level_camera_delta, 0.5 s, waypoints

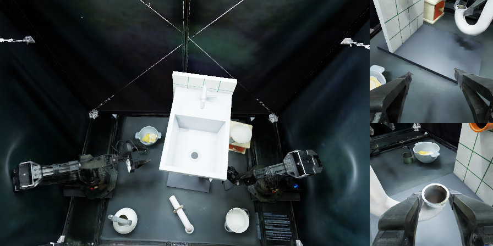R 101 1074 308, -80 25 54, 56 0 83, 35. L -178 1059 326, 89 37 26, 33 -13 -94, 60. Camera 1236, 2 90 44, 100 -2 0

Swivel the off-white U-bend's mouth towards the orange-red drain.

R465501514501456499496 L500500500
